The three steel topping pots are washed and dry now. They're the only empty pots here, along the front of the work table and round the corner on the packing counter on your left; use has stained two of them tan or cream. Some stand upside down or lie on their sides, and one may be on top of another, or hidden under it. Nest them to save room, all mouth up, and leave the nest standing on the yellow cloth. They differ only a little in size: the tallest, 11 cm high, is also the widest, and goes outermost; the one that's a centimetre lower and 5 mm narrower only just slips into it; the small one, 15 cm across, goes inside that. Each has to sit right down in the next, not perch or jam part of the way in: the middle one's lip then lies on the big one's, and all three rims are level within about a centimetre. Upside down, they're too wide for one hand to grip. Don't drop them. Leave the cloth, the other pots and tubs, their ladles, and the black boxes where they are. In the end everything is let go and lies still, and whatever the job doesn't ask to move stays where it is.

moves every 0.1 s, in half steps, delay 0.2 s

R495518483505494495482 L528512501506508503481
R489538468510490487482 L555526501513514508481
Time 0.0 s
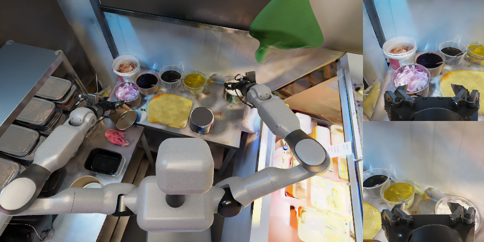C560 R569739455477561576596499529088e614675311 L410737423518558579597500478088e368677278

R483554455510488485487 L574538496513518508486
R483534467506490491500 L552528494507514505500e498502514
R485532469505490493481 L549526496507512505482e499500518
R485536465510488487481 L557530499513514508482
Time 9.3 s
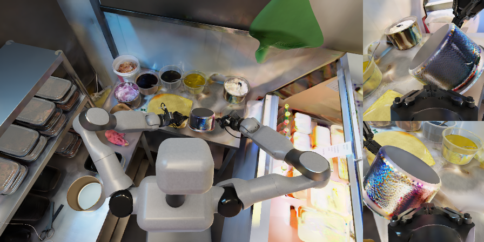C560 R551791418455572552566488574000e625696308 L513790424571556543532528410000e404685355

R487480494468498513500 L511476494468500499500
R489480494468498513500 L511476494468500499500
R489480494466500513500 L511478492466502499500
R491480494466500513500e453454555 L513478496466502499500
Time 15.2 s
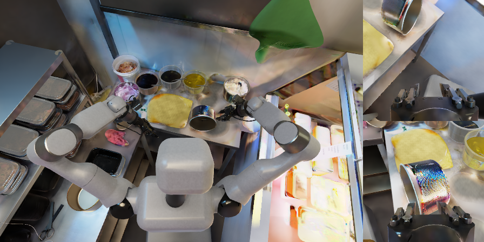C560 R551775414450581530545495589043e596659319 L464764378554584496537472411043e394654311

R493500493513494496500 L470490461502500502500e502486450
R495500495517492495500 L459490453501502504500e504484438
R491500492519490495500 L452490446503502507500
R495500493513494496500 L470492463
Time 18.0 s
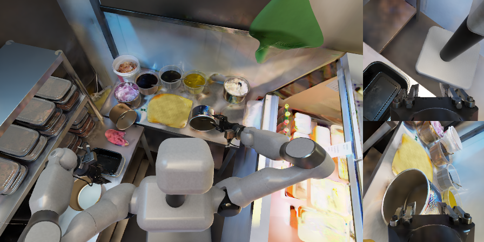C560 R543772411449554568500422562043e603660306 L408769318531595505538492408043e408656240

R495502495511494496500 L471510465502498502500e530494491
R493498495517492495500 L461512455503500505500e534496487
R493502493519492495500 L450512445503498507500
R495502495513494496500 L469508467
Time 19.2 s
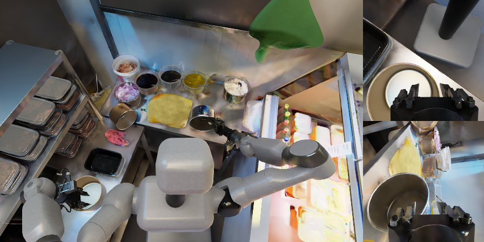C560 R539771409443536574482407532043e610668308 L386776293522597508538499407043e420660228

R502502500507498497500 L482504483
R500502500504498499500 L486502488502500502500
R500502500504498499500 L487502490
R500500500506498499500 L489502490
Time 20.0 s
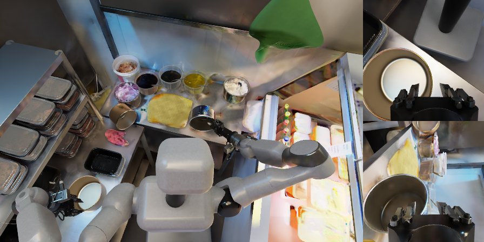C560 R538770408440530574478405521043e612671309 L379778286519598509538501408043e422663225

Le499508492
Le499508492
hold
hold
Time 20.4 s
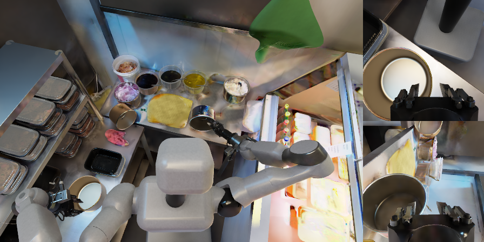C560 R537770407438525574474404511043e614674310 L379778286519598510539502408043e422664224

hold
L503524496
L505542495
L511546496
L509528497
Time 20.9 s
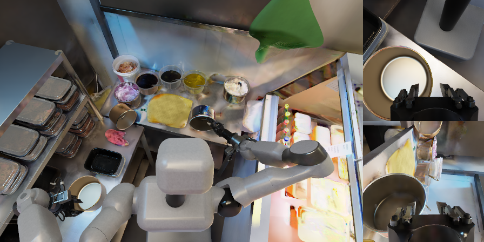C560 R537770408438525574474404511043e614674311 L379780286518598510538502408043e421665223

L508522501
L506524501
L508524501
L506520501
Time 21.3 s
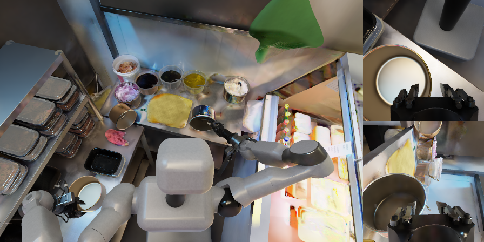C560 R537770408438525574474404511043e614674311 L380786286519598510538502408043e419667222

L506516501
L506516501
L504516501
L504516503
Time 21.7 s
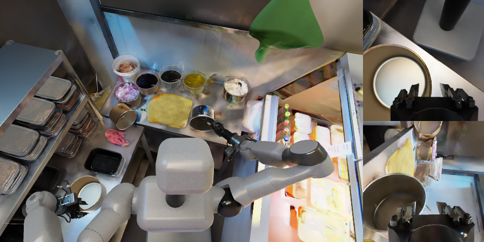C560 R537770408438525574474404511043e614674311 L381790286519598510538502408043e417668222

L504510503
L504506501500500498460
L502502500500500500460
L500502500500500500468
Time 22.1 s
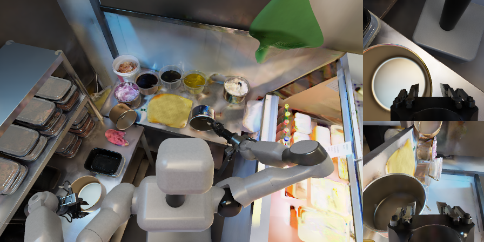C560 R537770408438525574474404511043e614674311 L381792286519598510538502408038e415669222

L500500500500500500487
L502500498500500500495
L502500498500500500495
L502502498500502500495
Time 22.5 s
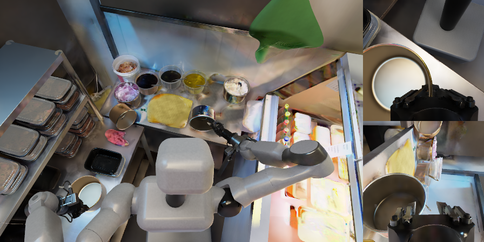C560 R537770408438525574474404511043e614674311 L381792286519598510538502408005e415669222

hold
hold
hold
hold
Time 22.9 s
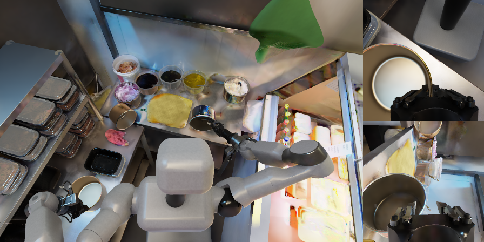C560 R537770408438525574474404511043e614674311 L381792286519598510538502407005e416669221

L502482500
L500462500
L494434501
L489414504502498502495
L485394504
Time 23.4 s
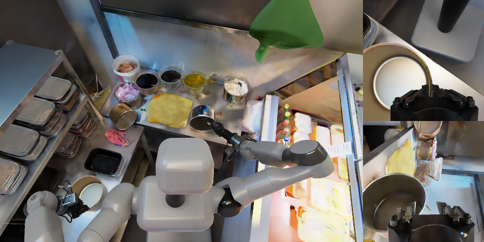C560 R537770408438525574474404511043e614674311 L383788285521597509537501407005e419667222

L485384504504498503495
L498418528503508505495
L509456554503516507495
L526476565504520503495
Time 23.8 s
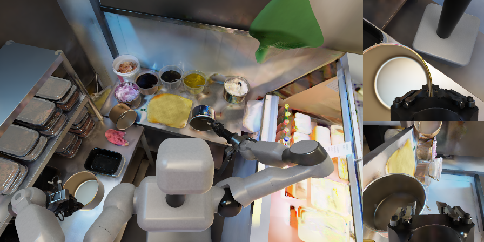C560 R537770408438525574474404511043e614674311 L383768286521597510537502407005e429661225

L528484565502520500495
L530490568502520500495
L531492572502522502495e459494518
L520494550502514502495e470502509
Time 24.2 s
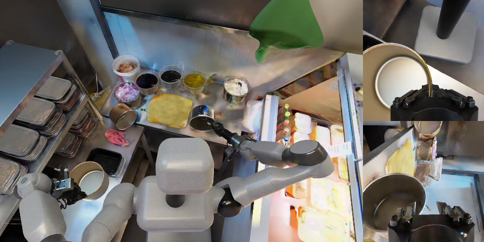C560 R537770408438525574474404511043e614674311 L388764298522597508524503403005e427658229

L522494550504512501495
L527494559504512501495
L535494571502516500495
L523494548502512502495
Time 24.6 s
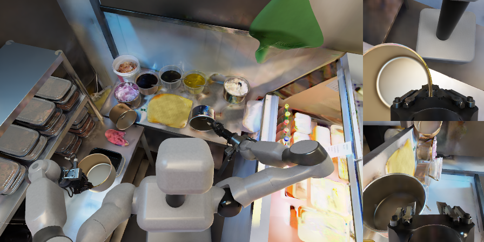C560 R537770408438525574474404511043e614674311 L394763308522597507514504401005e420657232

L523496548502508502495
L529496559502508500495
L537496569502512500495
L523496548502508500495e493476545
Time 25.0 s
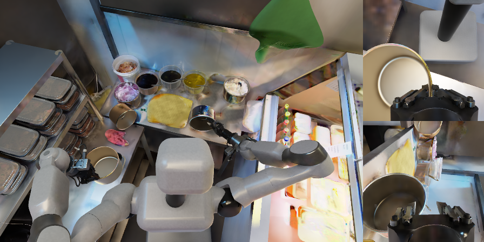C560 R537770408438525574474404511043e614674311 L399763318522597505507504400005e415654239

L522494550502506500495e498474548
L527494559502504502495
L535496571502506502495
L525496549
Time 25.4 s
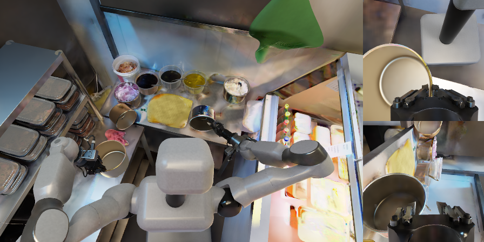C560 R537770408438525574474404511043e614674311 L406763328523597504502504400005e412649249

L524496551502506500495
L530496564504506501495
L539496573504508501495
L524494551
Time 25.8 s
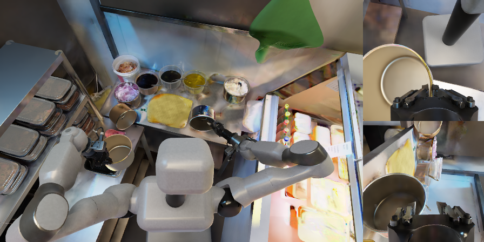C560 R537770408438525574474404511043e614674311 L412763338523597503498504400005e409646258

L524494551502504500495
L533496562502504500495
L541496573504508501495
L526496553504506501495
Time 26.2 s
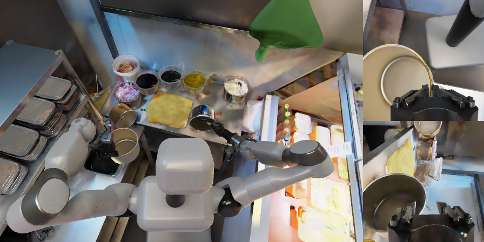C560 R537770408438525574474404511043e614674311 L418763347523597502495504400005e407644269

L526494553502504500495
L534494562502504500495
L539494573504508501495
L526496553504506501495
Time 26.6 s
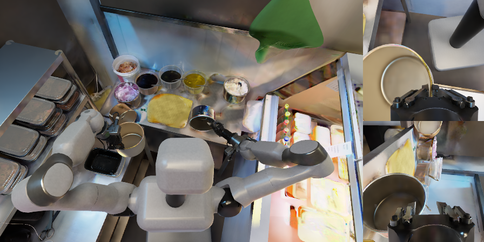C560 R537770408438525574474404511043e614674311 L424763357523597502491504400005e407643280

L528496553502504500495
L534496564502504500495
L540494575504506501495
L528494553504504501495
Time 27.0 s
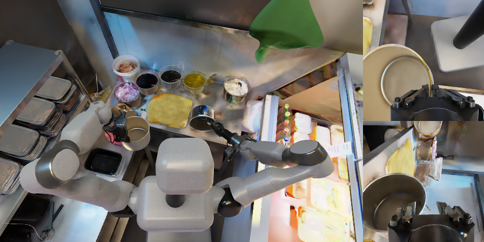C560 R537770408438525574474404511043e614674311 L430763367523597501487504401005e408642291

L528494553504506501495
L536494565502506500495
L545494574502506498495
L530494553e503510541
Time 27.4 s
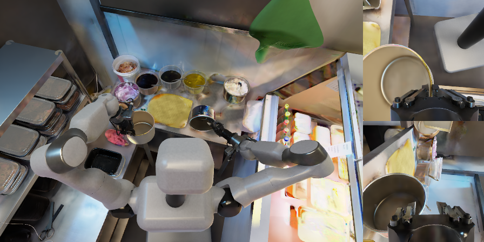C560 R537770408438525574474404511043e614674311 L436763377522598500483504401005e411642301

L528496553504504501495e502512541
L536496563504506501495
L545494574504508499495
L532494554502506498495
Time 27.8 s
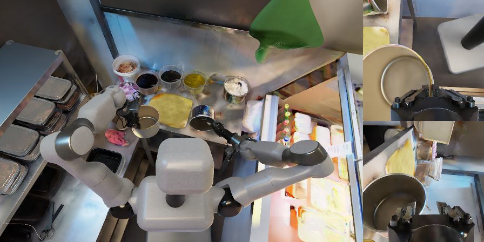C560 R537770408438525574474404511043e614674311 L442763387522598500480504402005e413644311

L532498554
L539504561502504500495
L545506572504506499495e506530564
L532502552e489526543
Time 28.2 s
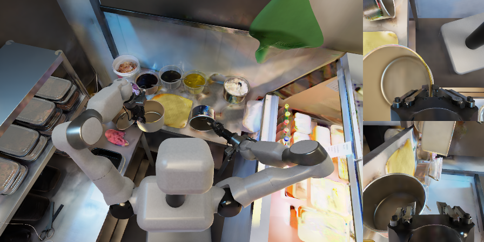C560 R537770408438525574474404511043e614674311 L448764397522598499477504403005e416647321

L532510550502504498495
L537520557
L544526566502504498495
L533514548e495532542
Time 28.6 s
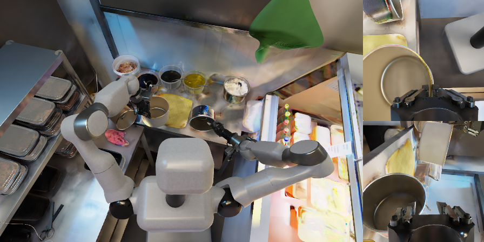C560 R537770408438525574474404511043e614674311 L454767407522598499474504404005e418652331

L531520546e491536541
L536530550503502496495
L541540557
L529524543
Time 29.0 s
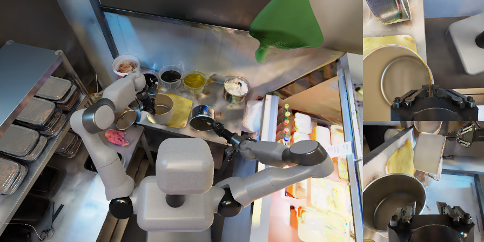C560 R537770408438525574474404511043e614674311 L460773416522598498472504404005e419659341

L530522541504502499495e500538536
L531524546e496544538
L534528542
L526522537500502498495
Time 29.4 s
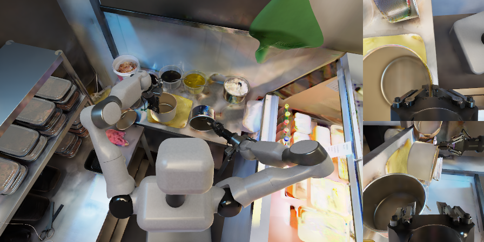C560 R537770408438525574474404511043e614674311 L464780423521598499471505405005e422666349

L523516532
L517504523e490524515
L510504514e476520508
L511508510
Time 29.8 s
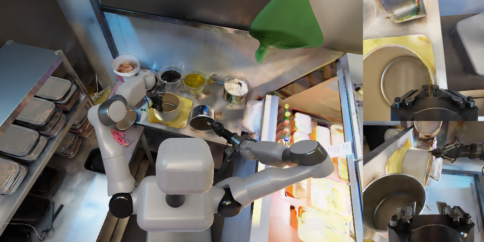C560 R537770408438525574474404511043e614674311 L468785428521598497469504405005e424673355

L509512508
L505510505
L503512505
L504514503e481518505
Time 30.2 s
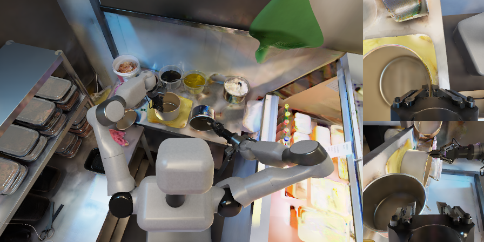C560 R537770408438525574474404511043e614674311 L469787429522598498469505405005e421676357

L504516503e477520506
L508508503
L508500503
L507496505
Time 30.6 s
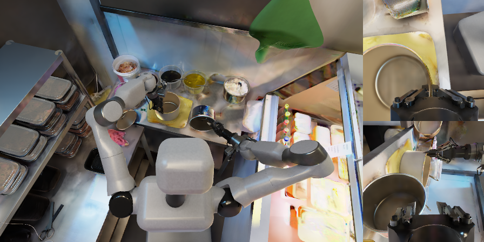C560 R537770408438525574474404511043e614674311 L468790429521598498469505405005e419678357

L505496505
L505496505
L505496505
L505496505
L503496505
L501498504
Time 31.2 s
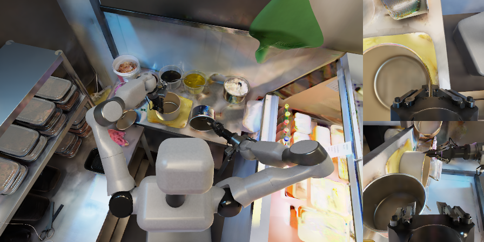C560 R537770408438525574474404511043e614674311 L469790429522598498469505405005e419679358

hold
hold
hold
L502500500502500500529
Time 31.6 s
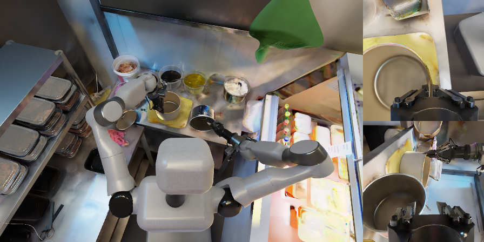C560 R537770408438525574474404511043e614674311 L469790430522598498470505405005e419679358

L500500500502500500529
L499500496500500500524
L498502498498500500507
hold
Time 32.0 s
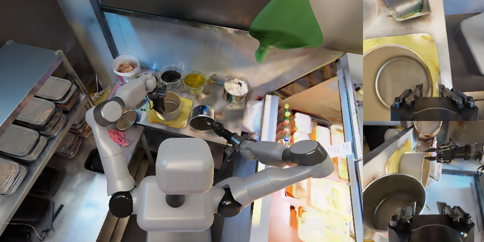C560 R537770408438525574474404511043e614674311 L469790430522597499470506405029e419678357

hold
hold
hold
hold
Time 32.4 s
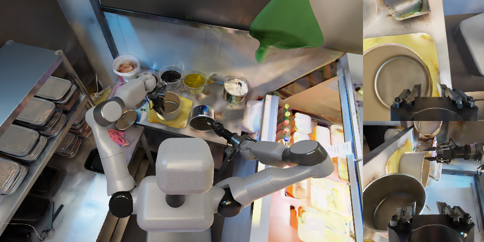C560 R537770408438525574474404511043e614675311 L469790430522597499470506405033e419678357

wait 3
R486506510502502498500 L492472499502500500500
R474512522 L484442499
R466516525502502500500 L479424503504498501500
R462518532 L466446499520496503505
R457522538502502500500 L451468492532496505505
R464516537 L440486472533498507506
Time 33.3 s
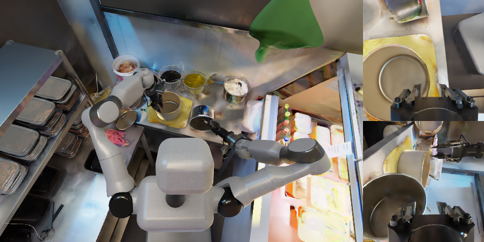C560 R532772412439524576473404509043e615680316 L466780430522598503470509405033e416673353

R471514528 L442494470533496507500
R480508523 L444498469531496507500
R485508518 L444500469531496507500
R492506509500500500460 L444500471534496505505
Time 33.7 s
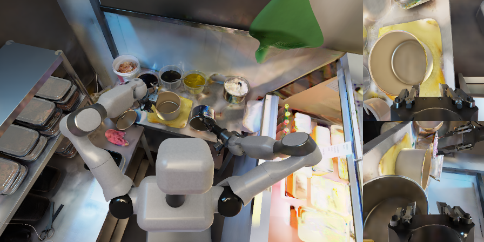C560 R525775419440523576474404508043e614685324 L455777429517594528472532409039e405664338

R497504504500500500460 L444500469534496505500
R500500500500500500467 L444500469531496507500
R500498500500500500487 L448500471531496507500
R500504498498500500494 L448500471534496505500
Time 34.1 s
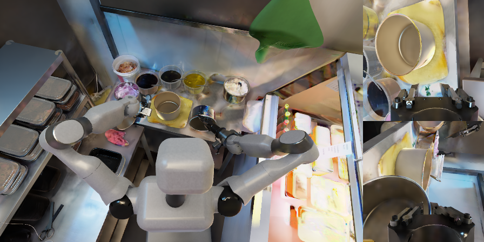C560 R524775421440523576474404508010e614686327 L443776426511585552473553419043e393661324

R500504498498500500494 L446502469534496505500
R500504498500500500494 L446504469532496505500
R500504498 L448504471532496505500e477508468
R500504498 L469506479518498503500e504490486
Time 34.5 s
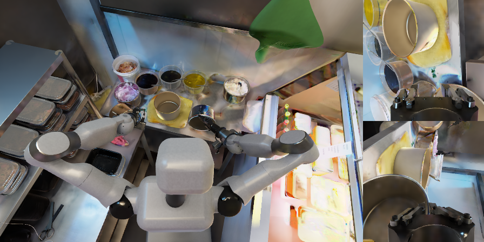C560 R524775421440522576474404508007e614686327 L432774423506569572472571435043e384664314

R500504498 L471508479514498504500
L465496488521498505500
L464506482520496503500
L480506487510498502500e515488508
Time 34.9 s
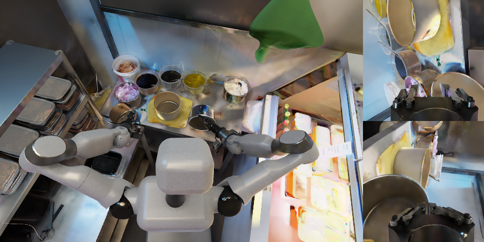C560 R524775421440522576474404507007e614686327 L425773420502555583471580448043e382664311

L486506488506498501500e528476515
L481498493510498504500
L479504491510498502500
L483506491508498501500e514494516
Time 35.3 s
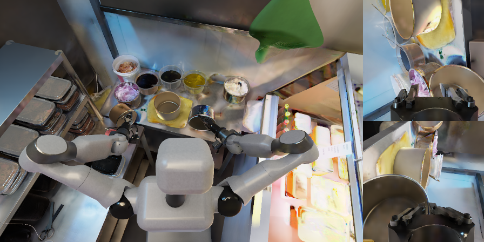C560 R524775421439522576474404507007e614686327 L421773419500547588471584455043e382664312

L485506492508498501500e526484525
L487504492508500503500
L484506489508500503500
L489504494e512496512
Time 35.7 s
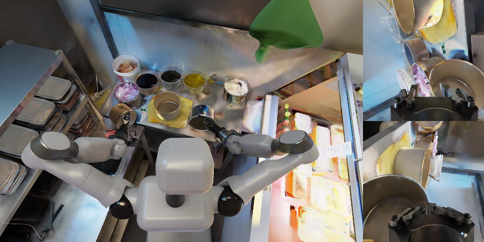C560 R524775421439522576474404507007e614686327 L417773418499541591470587461043e384664314

L495506495e516490513
hold
hold
hold
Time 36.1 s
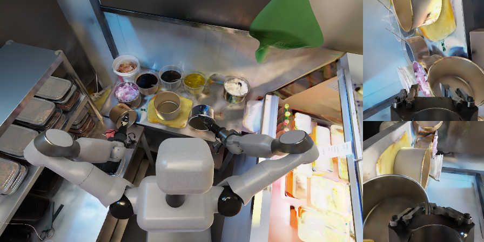C560 R524775421439522576474404507007e614686327 L416773417499538592469588463043e385664316

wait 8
R503488507487504504494
R506472515474508510494
R503454521471510514494
R499436528473510516495
R488422537475510516495
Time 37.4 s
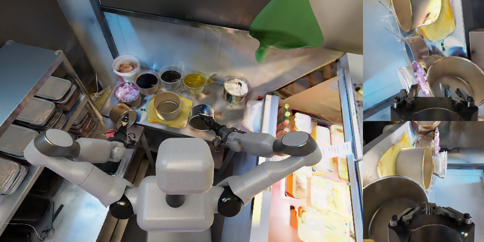C560 R525774422442531575479405523006e614682323 L416773417499538592469588463043e385664316

R484412546475512516495
R480410547475512516495
R480410549475510514495
R482414550475510514495
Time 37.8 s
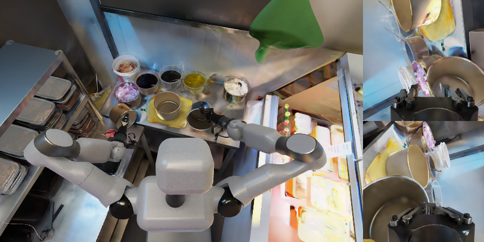C560 R524765426444543571493412547005e612675318 L416773417499538592469588463043e385664316

R483416552475512514495
R479426553475514514495
R477434555475514514495
R473454556473512514495
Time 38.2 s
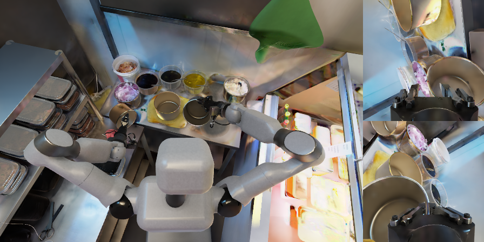C560 R520753433445554564506426567005e606669319 L416773417499538592469588463043e385664316

R468464560473512514495
R464476561473514514495
R460484562473514514495
R456494560473514516495
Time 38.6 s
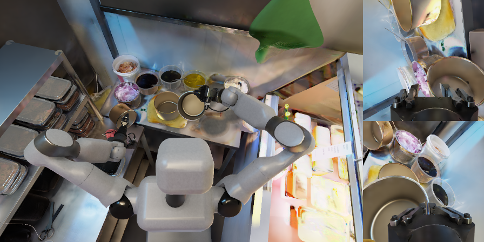C560 R513748441445562555519445581005e598665327 L416773417499538592469588463043e385664316

R456496560473514516495
R456498558471514514495
R456498560473514514495
R456498558473514516496
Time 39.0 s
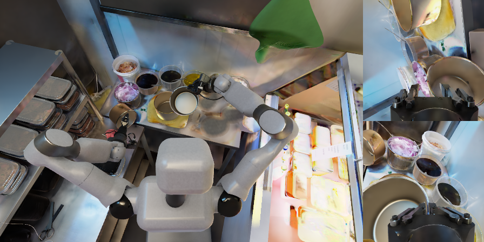C560 R504750450443569545531468589005e587667340 L416773417499538592469588463043e385664316

R457504556471514516496
R452506557471514514496
R453506553476514512496
R469498540486510510496
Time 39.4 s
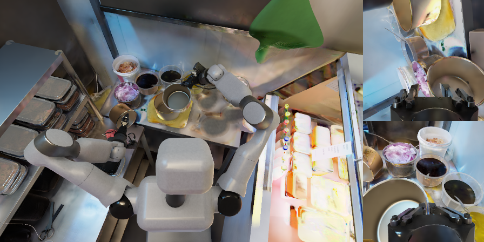C560 R495753458440572533542493591005e576673353 L416773417499538592469588463043e385664316

R477500531493506507496
R475506526495506505496
R470508522495504503496
R477504519497502504496
